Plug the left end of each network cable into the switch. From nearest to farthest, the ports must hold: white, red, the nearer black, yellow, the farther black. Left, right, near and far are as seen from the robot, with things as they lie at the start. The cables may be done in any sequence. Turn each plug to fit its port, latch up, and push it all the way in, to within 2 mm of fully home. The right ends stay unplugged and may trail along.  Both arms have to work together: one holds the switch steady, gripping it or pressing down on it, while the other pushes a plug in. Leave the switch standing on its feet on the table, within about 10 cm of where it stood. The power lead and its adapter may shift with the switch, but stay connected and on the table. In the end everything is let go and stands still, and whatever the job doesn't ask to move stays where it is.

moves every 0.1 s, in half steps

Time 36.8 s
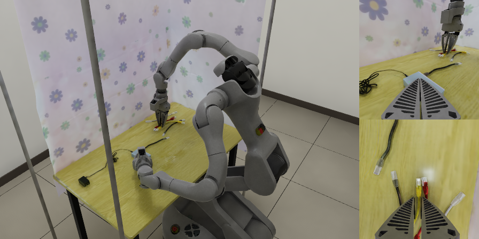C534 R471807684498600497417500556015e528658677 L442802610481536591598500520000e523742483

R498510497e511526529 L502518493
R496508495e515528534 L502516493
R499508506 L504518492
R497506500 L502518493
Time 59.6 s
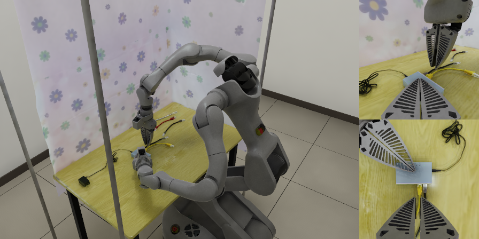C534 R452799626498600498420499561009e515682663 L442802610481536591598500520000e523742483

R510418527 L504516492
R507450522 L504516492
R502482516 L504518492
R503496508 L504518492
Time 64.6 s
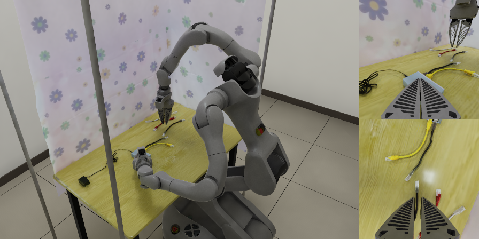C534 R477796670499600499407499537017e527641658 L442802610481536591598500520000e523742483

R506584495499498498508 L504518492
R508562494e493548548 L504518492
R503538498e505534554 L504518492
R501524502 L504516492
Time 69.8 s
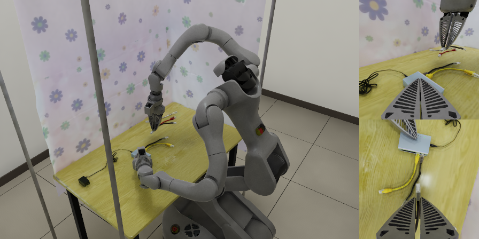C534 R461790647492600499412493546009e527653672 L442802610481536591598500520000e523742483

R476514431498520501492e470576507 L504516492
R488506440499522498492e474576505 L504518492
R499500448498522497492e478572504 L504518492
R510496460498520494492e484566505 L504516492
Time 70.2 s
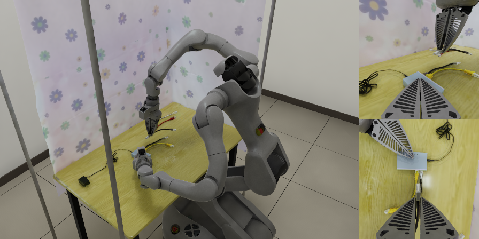C534 R457789635492600500419494558008e522667672 L442802610481536591598500520000e523742483

R519492471500518493492e487558502 L504516492
R521494482500516493492e491550502 L504518492
R520496490498512494492e495538504 L504518492
R514498495499506496492e498524504 L504516492
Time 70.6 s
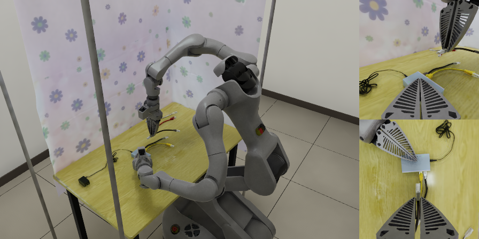C534 R461786631496600500425497566008e520675672 L442802610481536591598500520000e523742483

R506502498e498512501 L504516492
L504518492
R496502498 L504518492
R496502498 L504516492
L504516492
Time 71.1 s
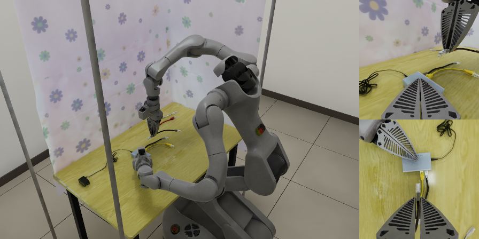C534 R461787631497600500425498566008e520676672 L442802610481536591598500520000e523742483

L504518492
L504518492
L504516492
L504516492
L504518492
L504518492
L504516492
L504516492
L504518492
R498534501497500500492 L504518492
R497568500494500499492 L504516492
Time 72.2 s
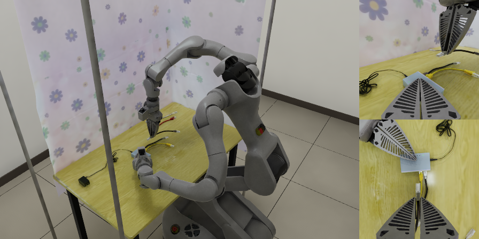C534 R460791631496600500425497566008e520678672 L442802610481536591598500520000e523742483

R501580492493500498492 L504516492
R499572486e493520488 L504518492
R499554486e490506483 L504518492
R491532484 L504516492
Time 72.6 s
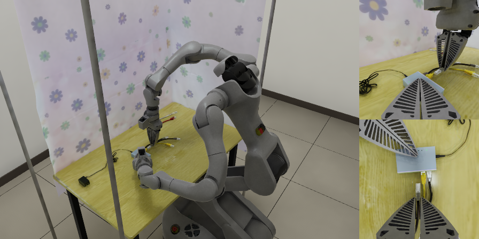C534 R460804630497600498425499566008e519684671 L442802610481536591598500520000e523742483

R492518489 L504516492
R495514486 L504518492
R493508488 L504518492
R495506486 L504516492
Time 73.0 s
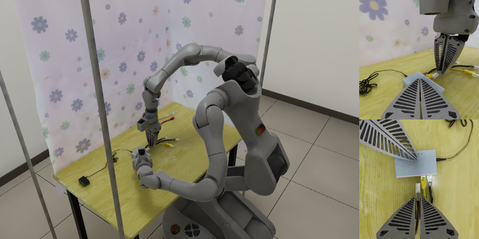C534 R458805628497600498425499566008e518685668 L442802610481536591598500520000e523742483

R496504491 L504516492
R501502494e498490494 L504518492
Re499490498 L504518492
R496498498 L504516492
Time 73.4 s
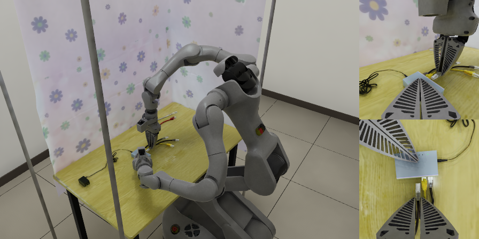C534 R458806627497600498425499566008e517685667 L442802610481536591598500520000e523742483

L504516492
L504518492
L504518492
L504516492
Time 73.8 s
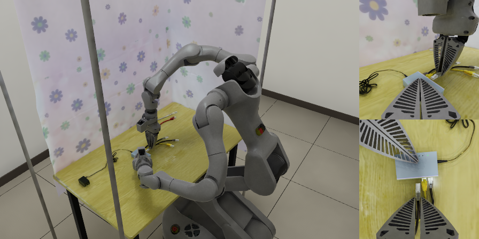C534 R458806627497600497425500566008e517685667 L442802610481536591598500520000e523742483

L504516492
L504518492
L504518492
L504516492
L504516492
R499502498 L504518492
R498506494498500504492 L504518492
R496508491 L504516492
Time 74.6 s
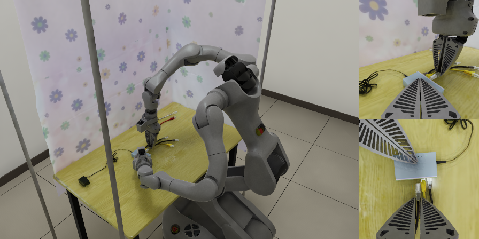C534 R457806627496600497425499566008e517685668 L442802610481536591598500520000e523742483

R496506488 L504516492
R494504485 L504518492
R495502484 L504518492
R498502487 L504516492
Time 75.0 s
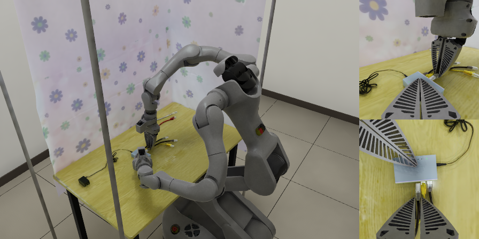C534 R456807626495600497425498566008e517686667 L442802610481536591598500520000e523742483

R499502488 L504516492
R500502490 L504518492
R500500493 L504518492
R501500494 L504516492
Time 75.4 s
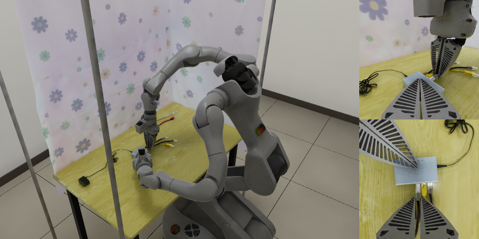C534 R456807625495600497425499566008e516686666 L442802610481536591598500520000e523742483

R502500496 L504516492
R502500496 L504518492
R502500496 L504518492
L504516492
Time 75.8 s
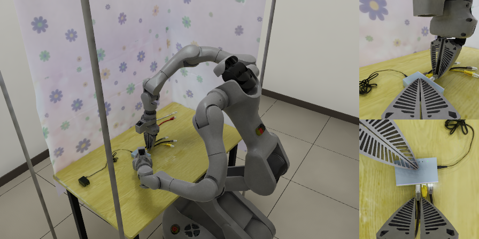C534 R456807624495600496425499566008e516686666 L442802610481536591598500520000e523742483

L504516492
L504518492
L504518492
L504516492
L504516492
L504518492
R499502498 L504518492
L504516492
L504516492
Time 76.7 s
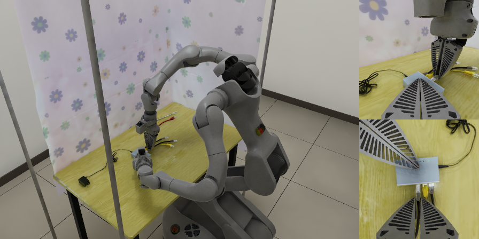C534 R456807624495600496425499566008e516686666 L442802610481536591598500520000e523742483

R496500498 L504518492
R496500498 L504518492
R499500496 L504516492
R499500496 L504516492
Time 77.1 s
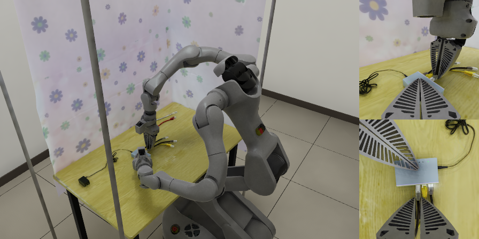C534 R455807624495600496425499566008e516686665 L442802610481536591598500520000e523742483

R498500494 L504518492
R497500492500498500492 L504518492
R494500492 L504516492
R495500494 L504516492
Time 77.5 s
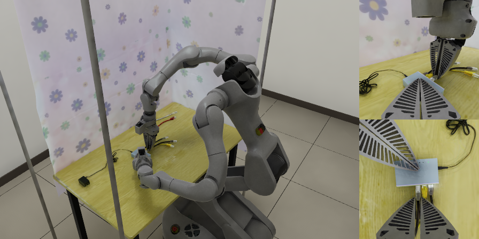C534 R455807624496600497425498566008e516687664 L442802610481536591598500520000e523742483

R495500494 L504518492
R495500494 L504518492
R495500494 L504516492
R495500494 L504516492
R495500494 L504518492
R495500494 L504518492
R495500494 L504516492
R495500494 L504516492
R495500494 L504518492
R495500494 L504518492
R496500495 L504516492
R496500495 L504516492
R495500494496498498492 L504518492
R495498494494498495492 L504518492
R499498498495498494492 L504516492
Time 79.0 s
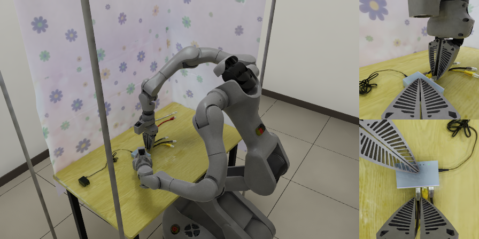C534 R455807623498600495424502565008e515687663 L442802610481536591598500520000e523742483

R500498500495498494492 L504516492
R499498498501500502492 L504518492
R499498498506500508492 L504518492
R500498500508498511492 L504516492
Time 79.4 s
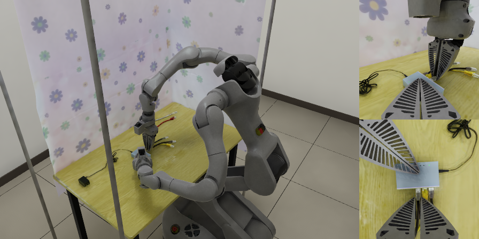C534 R454807622495600496424499565008e515687663 L442802610481536591598500520000e523742483

R501498502510500510492 L504516492
R502498503504500502492 L504518492
R502498503496500495492 L504518492
R501498502495500494492 L504516492
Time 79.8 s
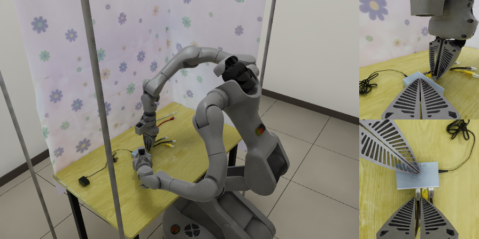C534 R454807622494600497424497564008e516687664 L442802610481536591598500520000e523742483

R501500502496500495492 L504518492
L504518492
L504518492
L504518492
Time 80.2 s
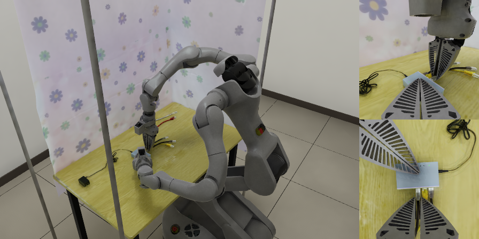C534 R454807622495600496424499565008e516687664 L442802610481536591598500520000e523742483

L504518492
L504518492
L504518492
L504518492
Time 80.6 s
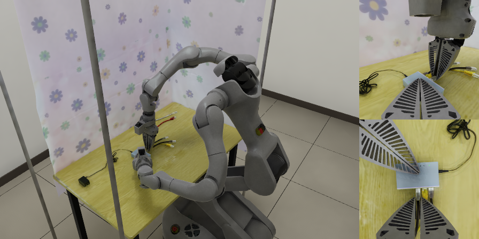C534 R454807622495600496424499564008e516687664 L442802610481536591598500520000e523742483

L502516493
L504518492
L504518492
L502516493
L504518492
L504518492
L502516493
R500500500 L502516493
R498500497500498500492 L504518492
R496500495 L504518492
R495500494 L504516492
R494500492 L504516492
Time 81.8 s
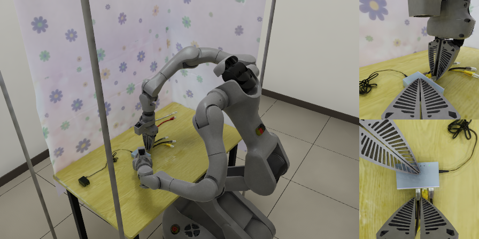C534 R454807622496600497423499564008e515687663 L442802610481536591598500520000e523742483

R493500490 L502518493
R492500489 L502518493
R492500489 L504516492
R493500490 L504516492
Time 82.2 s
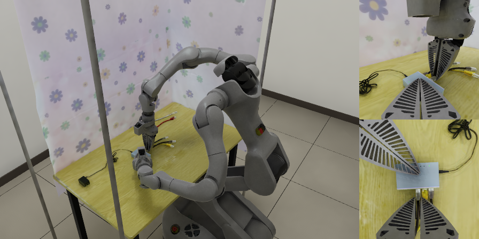C534 R454807622496600497423499564008e515687662 L442802610481536591598500520000e523742483

R493500490 L504518492
R493500490 L504518492
R493500490 L502516493
R493500490 L502516493
R493500490 L504518492
R493500490 L504518492
R494500492 L502516493
R494500492 L504516492
R494500492 L504518492
R492500493 L502518493
R492500493 L504516492
R496500495498498501514 L504516492
R500500500 L502518493
R502500506500496500500 L504518492
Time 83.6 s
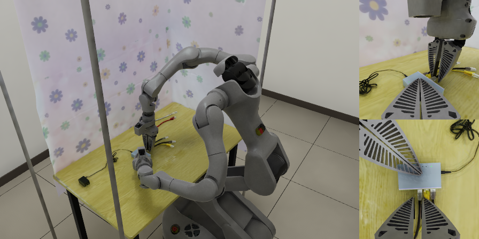C534 R455807621497600496422500563018e515687662 L442802610481536591598500520000e523742483

R502500516504496499494 L504516492
R504502522506496498492 L502516493
R509504523506496498495 L502518493
R507502512 L504518492
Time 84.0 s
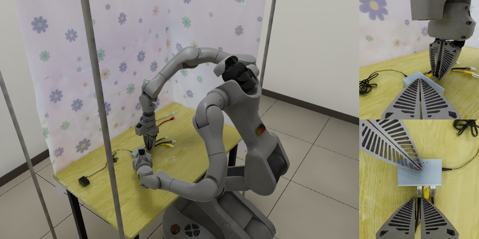C534 R456808624498600498421499561011e515686662 L442802610481536591598500520000e523742483

R502498509 L504516492
R499498508 L504516492
R499498508 L504518492
R499498508 L502518493
R500498507 L504516492
R500500507 L504516492
R499500506 L502518493
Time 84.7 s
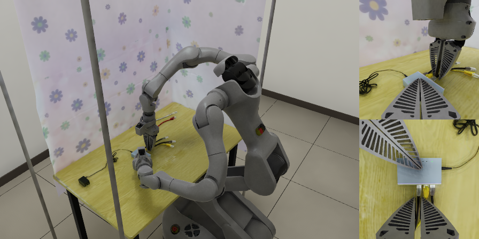C534 R456808624498600499420499561011e515686662 L442802610481536591598500520000e523742483

L502518493
L504516492
L504516492
L502518493
L502518493
R500500500500500500489 L504516492
R500500500500500500489 L504516492
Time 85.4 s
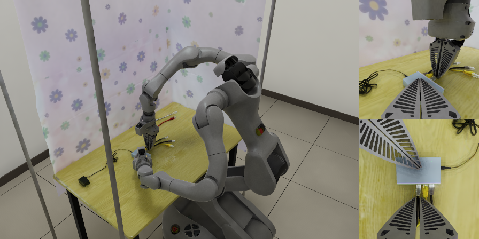C534 R456808625498600499420499560005e515686662 L442802610481536591598500520000e523742483

L502518493
L502518493
L504516492
R500500497 L504516492
R498500497 L502518493
R496500495 L504518492
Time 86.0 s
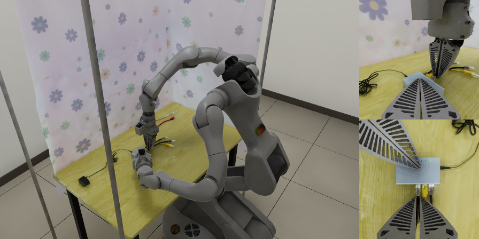C534 R456808625498600499421499561005e515686662 L442802610481536591598500520000e523742483

R496500495 L504516492
R495500494 L504516492
R494502492 L502518493
R494502492 L502518493
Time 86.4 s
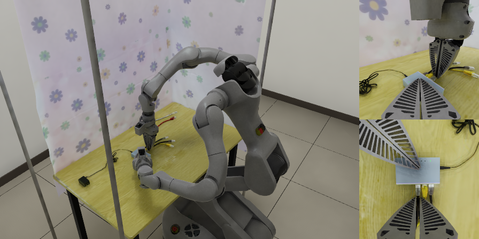C534 R455808625498600499421499561005e515686661 L442802610481536591598500520000e523742483

R494502492 L504516492
R495500494 L504516492
R495500494 L504518492
R496502491 L504518492
R497502492 L502516493
R497500492 L502516493
R498500494 L504518492
R498500494 L504518492
R496500495 L502516493
R496500495 L504516492
R498500494 L504518492
R498500494 L502518493
R498500494 L504516492
R498500494 L504516492
R498500494 L502518493
R500498497499498498514 L504518492
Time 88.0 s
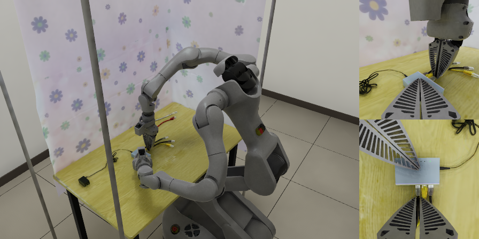C534 R455808625498600499420499561006e515686661 L442802610481536591598500520000e523742483

R502498499499498498505 L504516492
R502488499 L502516493
R497476502 L504518492
R501446504 L504518492
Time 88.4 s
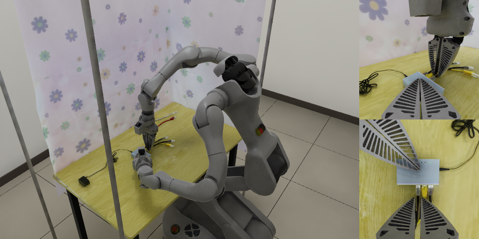C534 R455805624498600499420500560009e515684662 L442802610481536591598500520000e523742483

R505422506 L502516493
R510416520 L504516492
R512420523 L504518492
R510452517 L502518493
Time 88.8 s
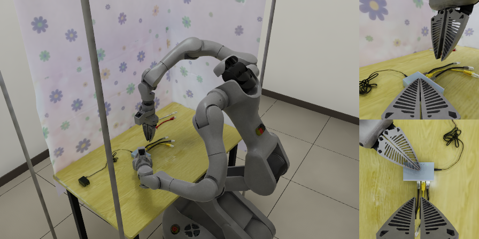C534 R456791625498600498420499559009e516674664 L442802610481536591598500520000e523742483

R507482512 L504516492
R508496507 L504516492
R508496504 L502518493
R506496505 L504518492
R506496505 L504516492
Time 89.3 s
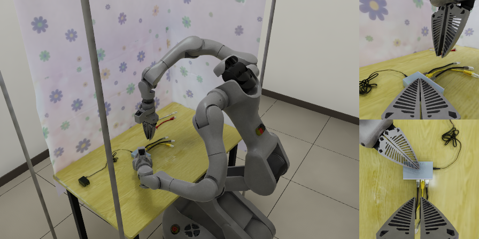C534 R456789626498600499420499560009e517673664 L442802610481536591598500520000e523742483

R505498504 L502516493
R504498502 L504518492
L504518492
L502516493
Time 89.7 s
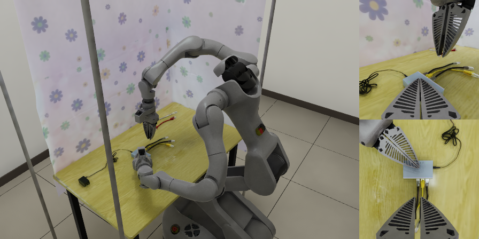C534 R457789627499600499420500560009e517672665 L442802610481536591598500520000e523742483

L504516492
L504518492
L502518493
R500504503e502500503 L502516493
R498514511e504496505 L504516492
R498526524498496501500e506490508 L504518492
R493534535498494501500e507482510 L504518492
R494536546498492501500e509478508 L504516492
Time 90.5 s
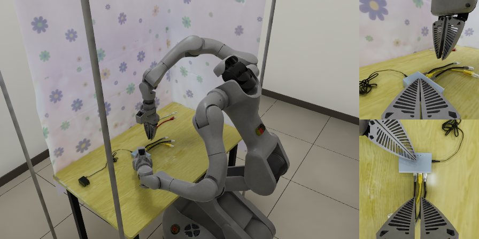C534 R457795633499600499419500558009e518670666 L442802610481536591598500520000e523742483

R492534560498490504500e512472509 L502516493
R496530575497490502500e513466510 L502518493
R500520587498490501500e513462508 L504518492
R501506596500488503500e514460505 L504516492
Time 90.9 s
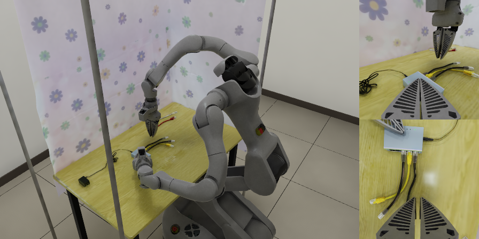C534 R458801652499600498415500553009e521664668 L442802610481536591598500520000e523742483

R506494602500488503500e516456505 L504516492
R512482600500488500500e517458503 L504518492
R513474595500490500500e516460501 L502518493
R511468586501492502500e516462498 L502516493
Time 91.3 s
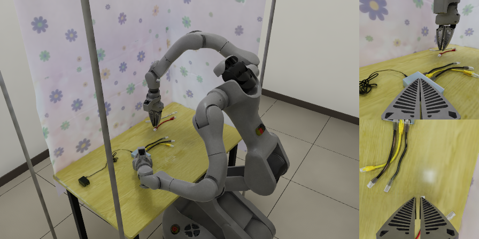C534 R462798673500600498412501548009e524656669 L442802610481536591598500520000e523742483

R511466572501492502500e514466499 L504516492
R511470552500492500500e512474499 L504518492
R507482530e506484498 L504518492
R500492510e503492498 L504516492
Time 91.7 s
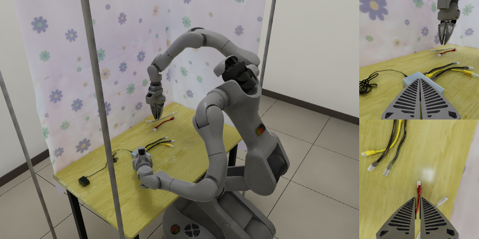C534 R464794683500600499411500545009e526651669 L442802610481536591598500520000e523742483

L502516493
L502518493
L504518492
L504516492
L504516492
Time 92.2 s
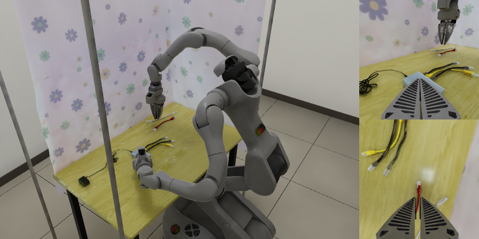C534 R464793683500600499411500545009e526651669 L442802610481536591598500520000e523742483

L502518493
L502518493
L504516492
L504516492
L502518493
L504518492
L504516492
L502516493
R498534501500498500513 L502518493
R497570500500496500513 L504518492
R504576495500496500508 L504516492
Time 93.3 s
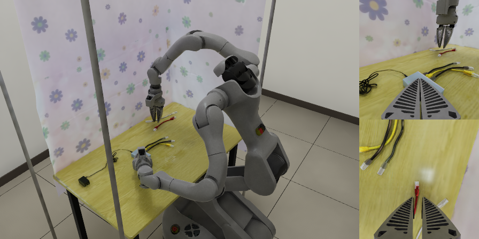C534 R463800683499600499410499543020e525656671 L442802610481536591598500520000e523742483

R506560495e502552536 L504516492
R504538499e510542540 L504518492
R505526506 L502518493
R503520500 L502516493
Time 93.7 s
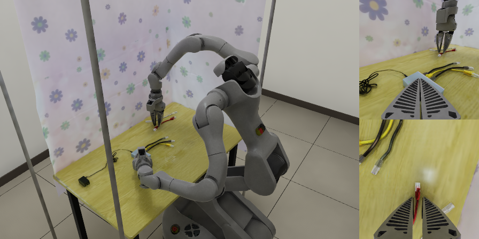C534 R464806683499600499409500542021e525662675 L442802610481536591598500520000e523742483

R502516496 L504516492
R500512497e512524526 L504518492
R502510499e515528534 L502518493
R508510507 L502516493
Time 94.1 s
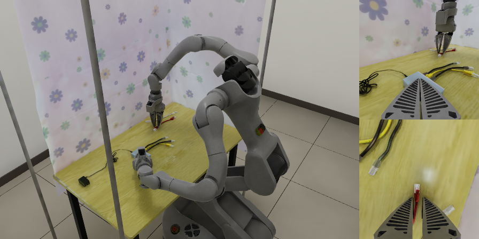C534 R463808683498600499409499542021e527665679 L442802610481536591598500520000e523742483

R507508500 L504516492
R505506496 L504518492
R503504498 L502518493
R503504498 L502516493
R503504498 L504516492
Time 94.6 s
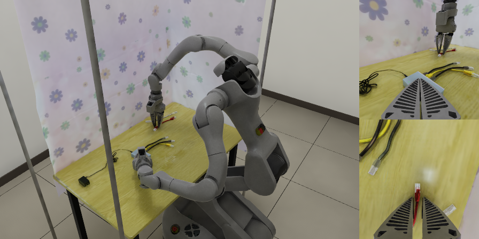C534 R463809683499600499410499543021e527666680 L442802610481536591598500520000e523742483

L504518492
L504518492
L504516492
L502516493
L502518493
L504518492
L504516492
R500500500500500500479 L502516493
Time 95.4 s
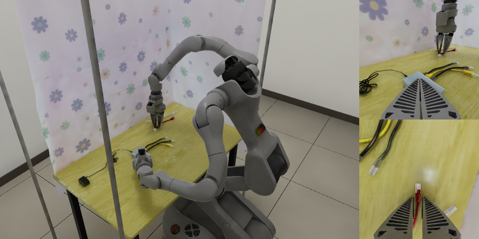C534 R464809683499600499410500543015e527666680 L442802610481536591598500520000e523742483

R500500500500500500479 L502518493
R500500500500500500492 L504518492
R500500500500500500492 L504516492
R500500500500500500492 L502516493
R500490500 L502518493
R500480500 L504518492
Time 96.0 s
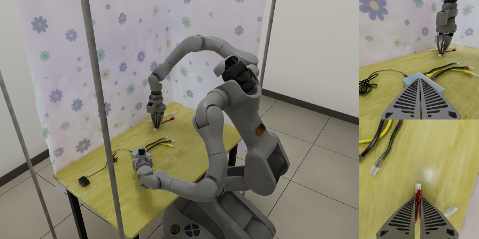C534 R464808683499600499410500543009e528665680 L442802610481536591598500520000e523742483

R493444498 L504516492
R488412494e522454506 L502516493
R476394481e520448497 L502518493
R472392476 L504518492
